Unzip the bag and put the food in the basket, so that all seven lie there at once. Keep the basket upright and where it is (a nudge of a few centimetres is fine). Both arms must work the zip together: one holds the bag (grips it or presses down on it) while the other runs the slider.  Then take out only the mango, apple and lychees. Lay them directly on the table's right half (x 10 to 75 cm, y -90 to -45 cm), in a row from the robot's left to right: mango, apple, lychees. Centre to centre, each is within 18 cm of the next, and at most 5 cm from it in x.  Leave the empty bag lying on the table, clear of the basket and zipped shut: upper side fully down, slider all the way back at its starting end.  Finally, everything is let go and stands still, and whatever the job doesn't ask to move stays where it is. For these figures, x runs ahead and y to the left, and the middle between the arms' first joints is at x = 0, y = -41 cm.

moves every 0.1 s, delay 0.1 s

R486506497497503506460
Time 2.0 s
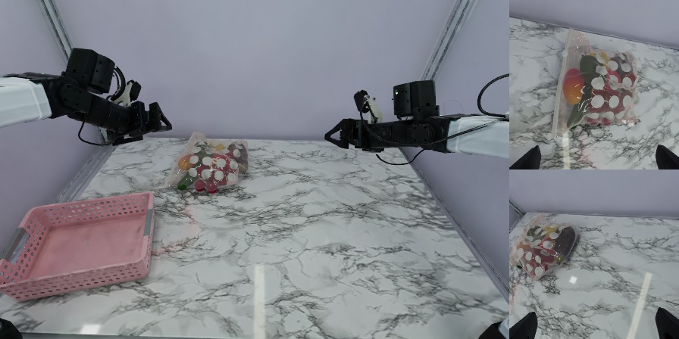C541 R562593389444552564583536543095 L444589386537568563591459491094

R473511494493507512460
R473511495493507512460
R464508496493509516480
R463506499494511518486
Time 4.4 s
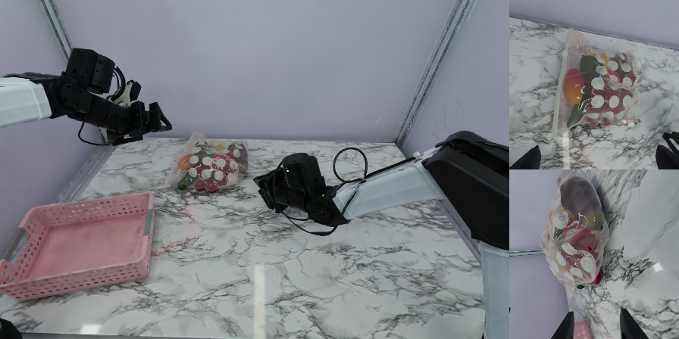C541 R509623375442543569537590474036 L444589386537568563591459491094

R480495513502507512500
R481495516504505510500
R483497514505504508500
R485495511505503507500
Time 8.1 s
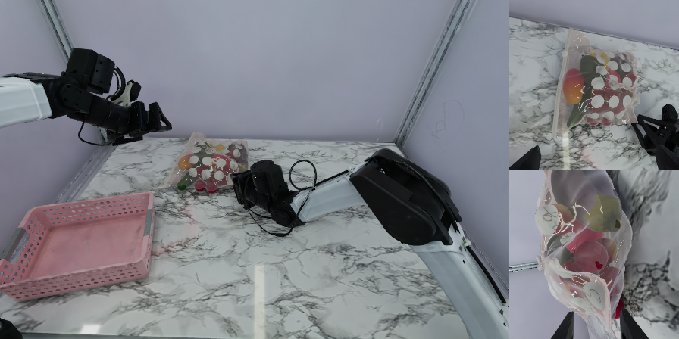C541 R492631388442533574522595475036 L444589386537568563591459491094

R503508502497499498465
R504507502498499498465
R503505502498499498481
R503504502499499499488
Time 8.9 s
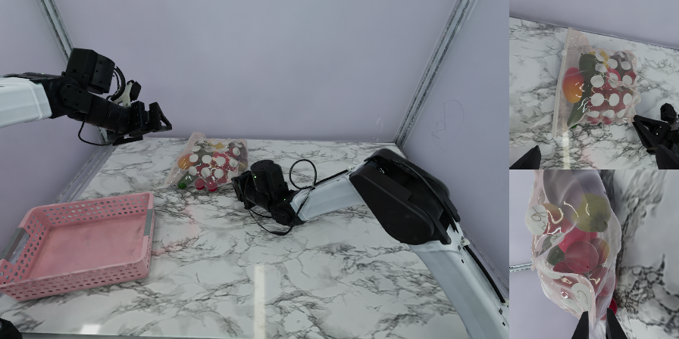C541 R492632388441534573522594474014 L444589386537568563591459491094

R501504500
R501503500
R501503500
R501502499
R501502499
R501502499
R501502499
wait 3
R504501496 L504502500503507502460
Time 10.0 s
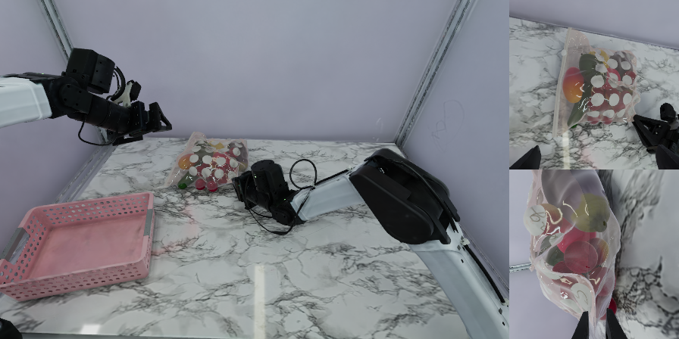C541 R492633388441535573523594474014 L444589386537568563591459491094

R507501493 L507505499505514503460
R513500486 L510507498507521505460
R518498479 L514507499509526505460
R523495473 L516505501511528505460
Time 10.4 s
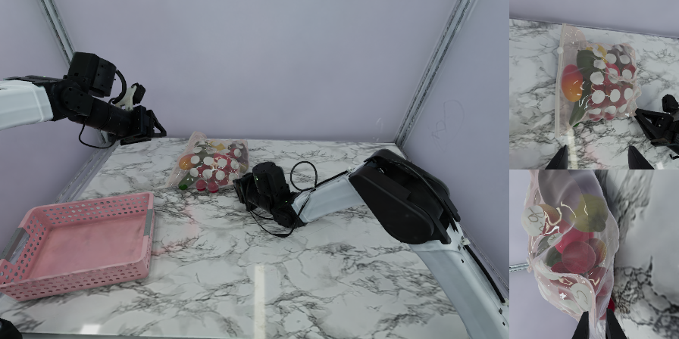C541 R495634386441534573523594474013 L447592384542569559591464478032

R525493469 L515506502511529505468
R526492468499499500490 L515507501511529504486
R526490468 L515506500511529504500
R526490468 L516503500512530504500
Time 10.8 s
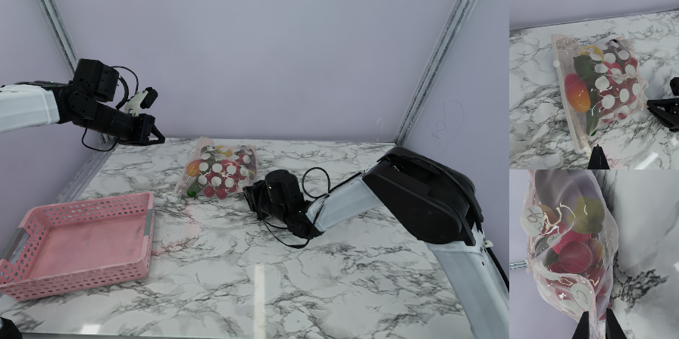C541 R502634379442536573524593473013 L449595384550568553585470457000

R524490467 L516500500513530504500
R523490467 L516498500513530503500
R522489467 L515494500513530503500
R522489466502499502490 L515493500513530502500
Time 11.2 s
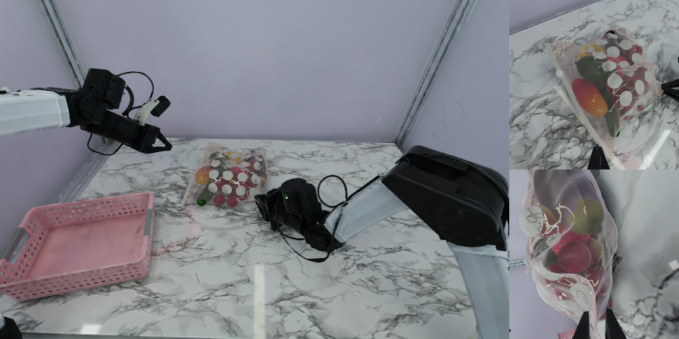C541 R511634371442538572525593472013 L453600384559568544573479435000

R522489465502499502490 L515493499512530503500
R522489465502499502490 L515496497511530503500
R521489466502499502490 L514497495511530503500
R521489466502499503490 L514498493510530502500
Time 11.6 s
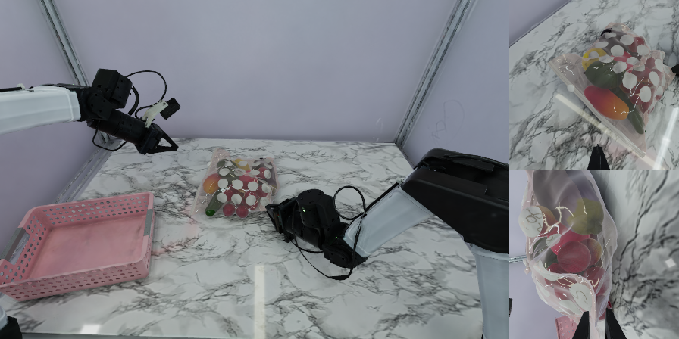C541 R518634362442538572526592472013 L456601385565568535555490417000

R522490467503499503490 L515499493510530502500
R515489476503500503490 L512496493507523500500
R513489478503500503490 L512496492506522500500
R512489480503500503490 L511495491505520500500
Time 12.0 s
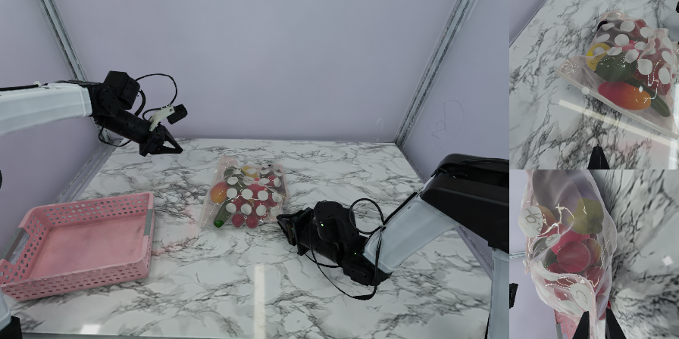C541 R525634354441538571526592472013 L458604385568569525535499406000

R514490478502500503490 L512493494505519499500
R510490482502500503490 L510494494504515498500
R508490485502500503490 L511496492503516498500
R507490487502500503490 L512495492503516498500
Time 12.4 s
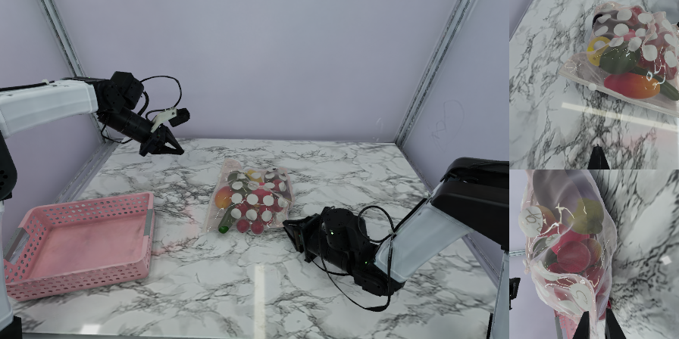C541 R528634350441538571526592472013 L459605384568571518521505402000

R508490486502500503490 L513494493503517498500
R507490486502501503490 L514495492503516498500
R505490489502501503490 L513494490501513498500
R503490491502501503490 L514494489502515498500
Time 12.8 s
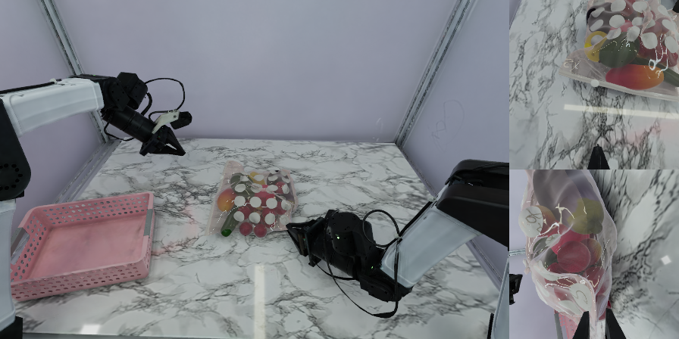C541 R531634347441538571526592472013 L460606385568572513509509401000

R501490493502500503490 L515495490503517498500
R501490494502500503490 L515496491503519499500
R501490494502500503490 L513497490501515498500
R501490494502500503490 L511496489499510497500
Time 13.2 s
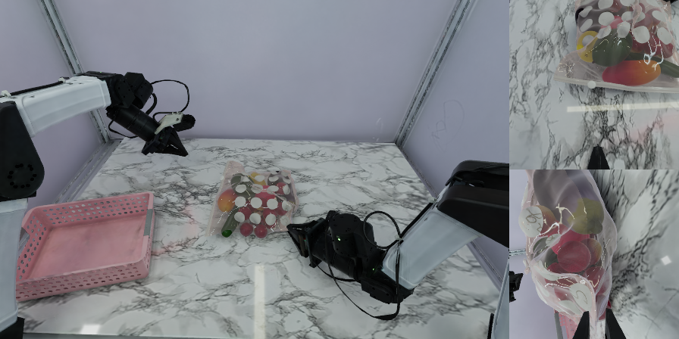C541 R531634347441538571526593472013 L461606385567574508498513401000

R500490495502500503490 L509494488498507496500
R498491498502500503490 L509491491499505496500
R497491501502500503490 L509491492499504495500
R497491502502500503490 L509490493499503495500
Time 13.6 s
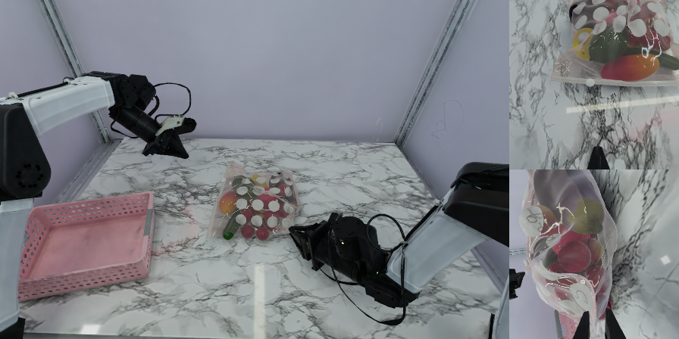C541 R532634345441538571526592472013 L462607384567574505493513401000

R497492502502500503490 L509491494499503496500
R497492502502500502490 L507492496499502497500
R497492502502500502490 L504494498
R498492502502500502490 L501498499
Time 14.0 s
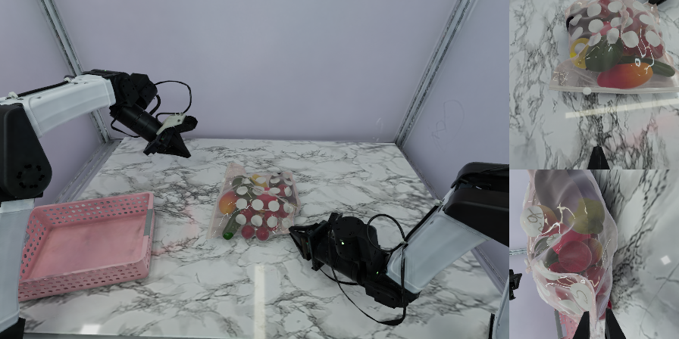C541 R531634345441538571526593473012 L464604382570572503491513401000

R498494502 L499502500
R498495502 L498503501
R499496502 L498503501
R499496502 L498503501
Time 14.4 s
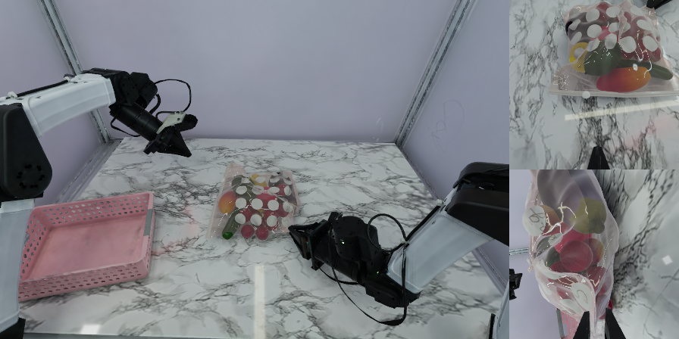C541 R531633345441537571525593473012 L464604382570571502491512401000

R499496502 L499503501
R499497502 L499503501
R499497502 L499502501
R499497501 L499502501
R499498501 L499502501
R499499501 L499501501
